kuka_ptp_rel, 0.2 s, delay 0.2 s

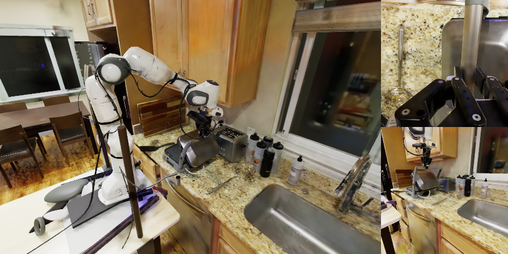R joints -3 -9 -21 -133 7 120 -29, 439 -158 565, -2 18 -98, -2 98 18, 21. Camera -226 -831 1089, 58 69 -44, 76 -65 0

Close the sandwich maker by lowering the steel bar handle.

PTP_REL {A1 0.65, A2 -1.68, A3 2.94, A4 -1.18, A5 -1.85, A6 0.27, A7 4.62}
GRIP(0.0)
